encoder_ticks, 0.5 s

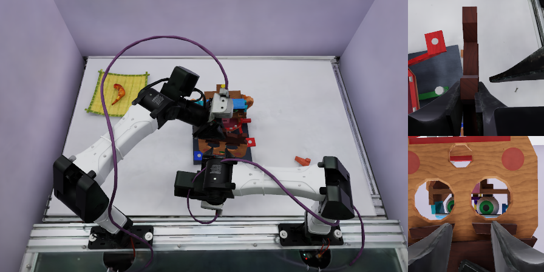R joints 81 101 88 -76 46 -92, 196 -6 207, 70 -10 -71, 14 99 -1, 34. L joints -37 88 86 -46 50 42, 231 -13 260, -13 -87 -48, -99 15 0, 12. Camera -164 54 954, 49 -2 -87, -2 -100 1
2967,3198,3046,1184,2568,1003,34,1623,3052,3028,1524,2622,2525,12

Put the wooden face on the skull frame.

2972,3203,3054,1152,2568,1028,34,1623,3052,3028,1524,2622,2525,0
